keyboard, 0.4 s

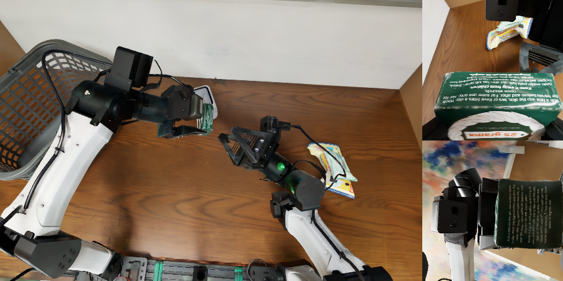R 46 479 270, -82 -37 43, -24 91 34, 91. L -19 483 315, 85 52 11, -4 27 -96, 56. Camera 847, 1 88 48, 100 -1 0

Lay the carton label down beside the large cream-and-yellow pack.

R> a1 L> d1 r1 w1 x10
